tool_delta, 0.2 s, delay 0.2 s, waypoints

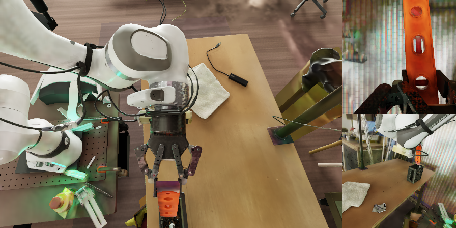R -10 403 26, -1 31 -95, 100 0 -1, 43. Camera 825, -1 89 45, 100 1 0

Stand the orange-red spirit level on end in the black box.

R498504495491499499460
